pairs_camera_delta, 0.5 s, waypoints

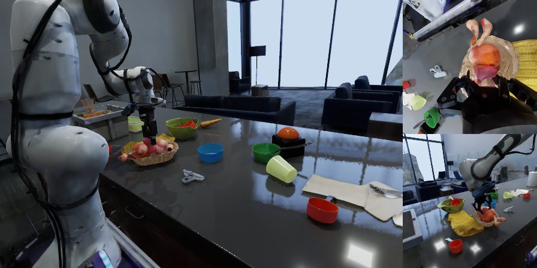R -226 46 950, 14 99 -5, -51 12 85, 62. Camera 436, -7 -94 -34

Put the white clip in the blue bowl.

position x=-8 y=-98 z=-9 rotation rx=+0.5 ry=-0.7 rz=+0.0 grip=+9
